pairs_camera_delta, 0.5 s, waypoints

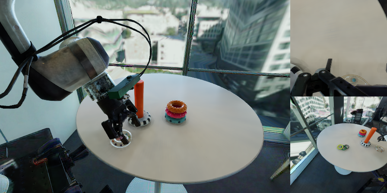R -39 131 502, 53 82 22, -38 46 -81, 88. Camera 417, 1 -88 -48

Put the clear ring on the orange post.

position x=-93 y=-14 z=+45 rotation rx=-5.3 ry=+1.5 rz=-15.1
